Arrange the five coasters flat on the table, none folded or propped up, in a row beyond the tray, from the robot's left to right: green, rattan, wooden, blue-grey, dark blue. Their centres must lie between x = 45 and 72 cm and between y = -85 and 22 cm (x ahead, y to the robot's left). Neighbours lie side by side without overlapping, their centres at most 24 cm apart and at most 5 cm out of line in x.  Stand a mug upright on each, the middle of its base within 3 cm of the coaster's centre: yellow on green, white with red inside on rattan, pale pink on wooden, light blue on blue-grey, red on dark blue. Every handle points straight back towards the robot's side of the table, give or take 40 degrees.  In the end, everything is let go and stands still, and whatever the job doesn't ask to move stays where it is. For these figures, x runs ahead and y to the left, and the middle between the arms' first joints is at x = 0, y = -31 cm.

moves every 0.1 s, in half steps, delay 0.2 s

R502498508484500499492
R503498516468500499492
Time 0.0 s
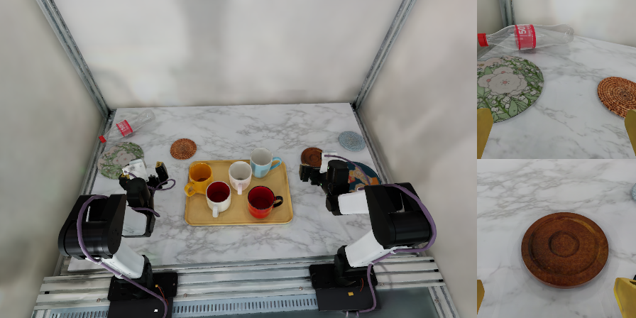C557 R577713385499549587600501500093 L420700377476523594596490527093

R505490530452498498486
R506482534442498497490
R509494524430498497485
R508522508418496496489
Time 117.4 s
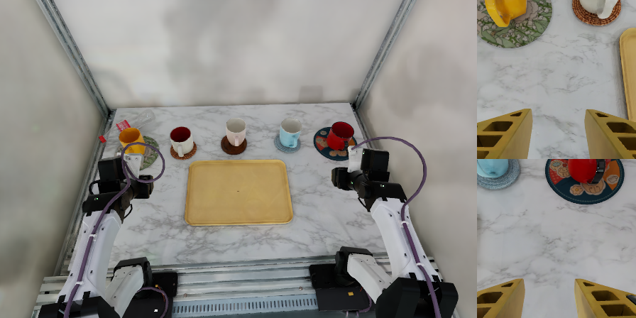C557 R588688360501573568600499500035 L427689355500574567600499501036

hold
hold
hold
hold
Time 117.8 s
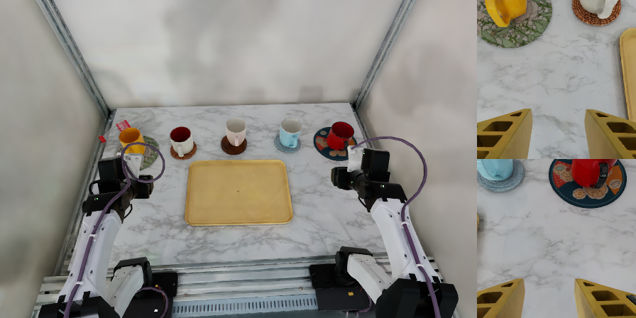C557 R587688361500573568600499501035 L427689355500574567600499501036

hold
hold
hold
hold
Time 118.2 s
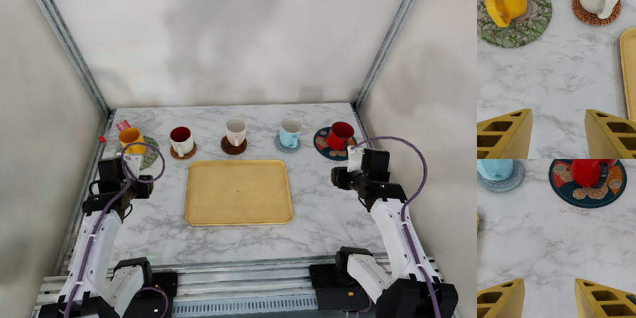C557 R587688361500573568600499501035 L427689355500574567600499501036

hold
hold
hold
hold
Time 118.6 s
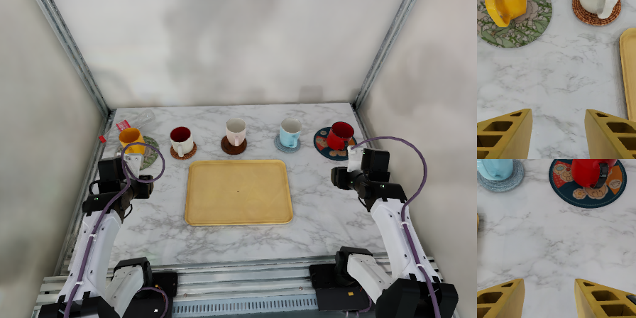C557 R587688361500573568600499501035 L427689355500574567600499501036

hold
hold
hold
hold
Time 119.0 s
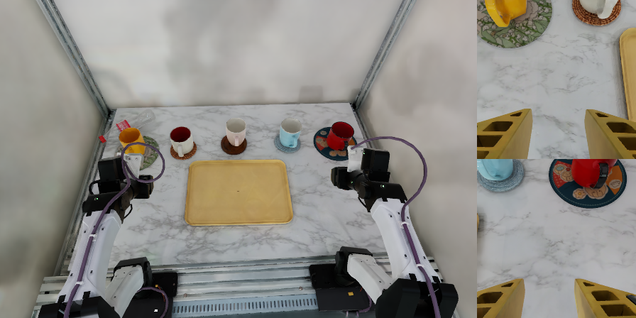C557 R587688361500573568600499501035 L427689355500574567600499501036

done
